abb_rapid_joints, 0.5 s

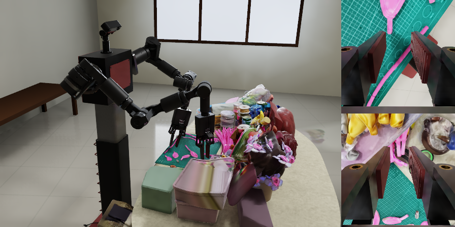R joints -39 88 109 -69 3 114 52, 587 -209 115, 4 0 -100, -66 -75 -2, 23. L joints 20 87 -32 -72 -75 83 -27, 349 -5 50, -19 -22 -96, -78 -55 28, 30. Camera 939 -1677 888, -32 88 -34, 94 34 0
T_ROB_R: MoveAbsJ [-38.8,87.9,108.8,-68.8,3.0,114.1,52.3], vmax, fine, tool0;
T_ROB_R: g_MoveTo 22.6;
T_ROB_L: MoveAbsJ [19.8,86.6,-31.6,-71.7,-75.5,82.7,-26.8], vmax, fine, tool0;
T_ROB_L: g_MoveTo 29.8;

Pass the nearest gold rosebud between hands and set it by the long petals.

T_ROB_R: MoveAbsJ [-36.3,87.1,110.2,-63.2,2.2,113.0,53.7], vmax, fine, tool0;
T_ROB_R: g_MoveTo 24.3;
T_ROB_L: g_MoveTo 31.9;
